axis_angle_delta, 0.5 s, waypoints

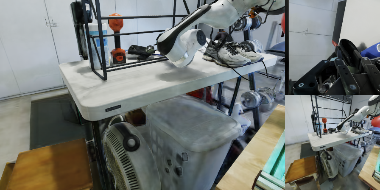R 779 -122 70, 95 -19 -26, -28 -12 -95, 28. Camera 57 636 255, 67 -60 -44, -67 -74 -1

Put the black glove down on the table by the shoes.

position: 1.9 -0.1 -0.6; rotation: -0.94 0.28 -0.22 2.2; gripper: 2.8
